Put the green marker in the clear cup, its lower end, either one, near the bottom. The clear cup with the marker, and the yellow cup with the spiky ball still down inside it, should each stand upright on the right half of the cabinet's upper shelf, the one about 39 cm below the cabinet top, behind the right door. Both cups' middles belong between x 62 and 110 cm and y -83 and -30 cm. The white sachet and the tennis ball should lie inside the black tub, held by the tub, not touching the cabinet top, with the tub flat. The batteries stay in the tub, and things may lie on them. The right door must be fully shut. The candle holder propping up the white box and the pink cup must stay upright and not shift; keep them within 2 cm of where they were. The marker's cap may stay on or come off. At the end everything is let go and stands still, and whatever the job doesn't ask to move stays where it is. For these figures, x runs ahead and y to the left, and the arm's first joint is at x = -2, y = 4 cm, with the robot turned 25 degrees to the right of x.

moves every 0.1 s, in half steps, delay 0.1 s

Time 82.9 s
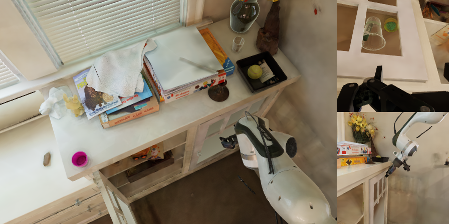C563 R566767359460579547424500435088e577644241

hold
hold
hold
hold
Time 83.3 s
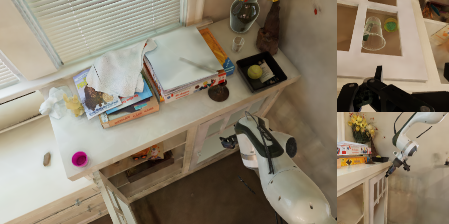C563 R566767359460579547424500435088e577644241

hold
hold
hold
hold
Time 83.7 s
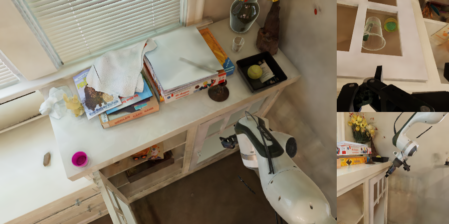C563 R566767359460579547424500435088e577644241

done
